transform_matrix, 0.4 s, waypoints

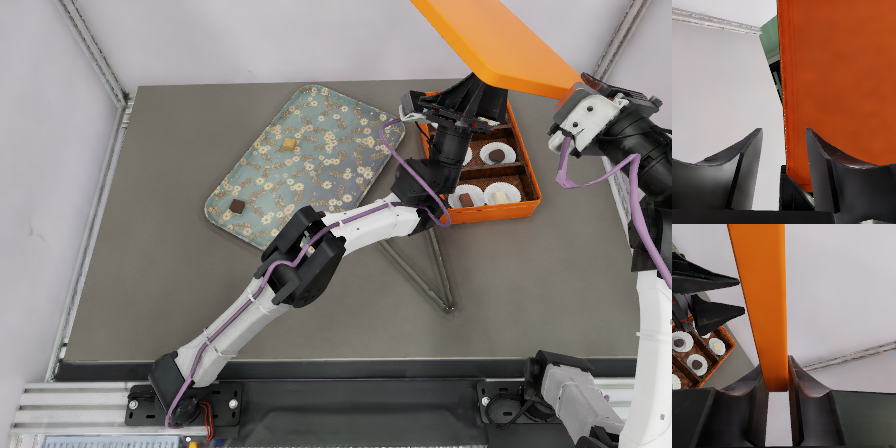R 302 -288 462, 89 45 -4, 27 -47 84, 17. L 402 -206 389, 63 -25 73, -31 79 53, 44. Camera -166 6 951, 49 3 -87, 0 -100 -4
right matrix: -0.357 0.274 0.893 0.302 0.763 -0.466 0.448 -0.288 0.539 0.842 -0.043 0.462; gripper: 0.017
left matrix: 0.710 -0.306 0.635 0.402 0.562 0.789 -0.249 -0.206 -0.425 0.533 0.732 0.389; gripper: 0.044

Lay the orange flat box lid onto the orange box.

right matrix: -0.334 0.208 0.919 0.382 0.877 -0.288 0.384 -0.328 0.345 0.935 -0.086 0.375; gripper: 0.000
left matrix: 0.668 -0.258 0.698 0.409 0.712 0.496 -0.498 -0.108 -0.218 0.829 0.515 0.347
